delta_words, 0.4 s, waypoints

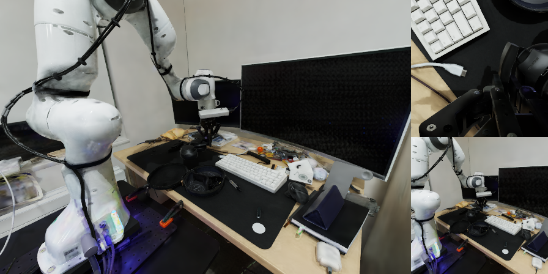R 8 316 828, 2 100 1, -97 2 -25, 11. Camera 444, -1 34 94, 100 4 0

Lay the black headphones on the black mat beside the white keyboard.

R left 36 down 14 away 117 cw 1 tipleft 1 close 11
